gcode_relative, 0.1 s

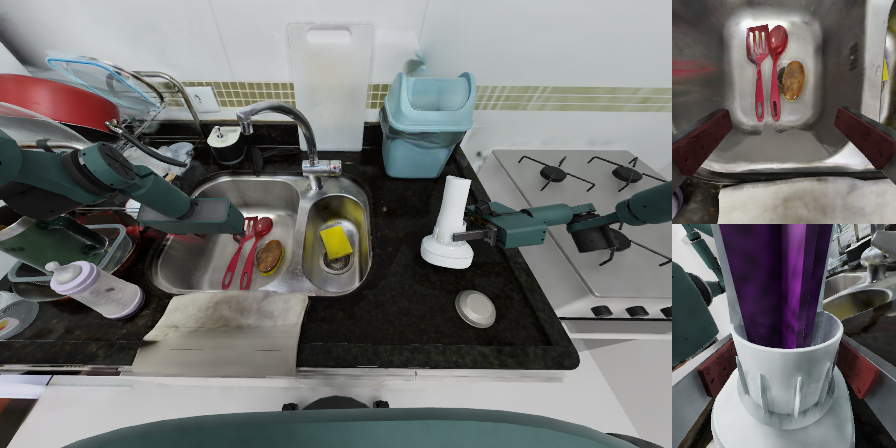R 517 -268 101, -7 99 -13, 88 0 -48, 61. L 531 256 84, 34 0 -94, -2 -100 -1, 83. Base. Head 0 52. Camera 212 -1 512, 62 -1 -78, -2 -100 0

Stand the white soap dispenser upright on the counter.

T1 G91 G1 X2.8 Y-8.4 Z-2.7 A-0.4 B-6.1 C-0.2 S20.2
T2 G91 G1 X0.0 Y0.0 Z0.0 A0.0 B0.0 C0.0 S81.4
